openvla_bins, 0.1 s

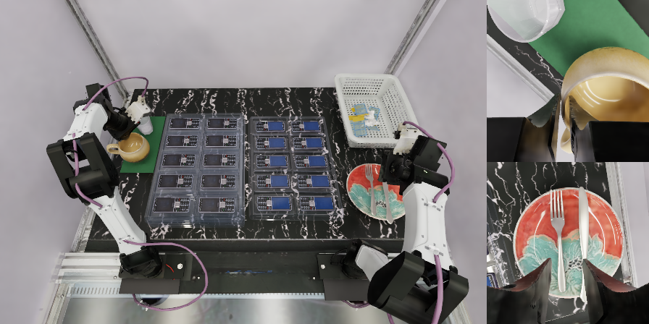R 450 36 789, 23 -18 96, 97 10 -22, 32. L -437 -99 951, 9 10 99, 64 75 -13, 7. Camera 856, -2 -51 -86

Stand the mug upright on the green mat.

128 128 128 128 128 128 100 128 129 130 128 128 128 0
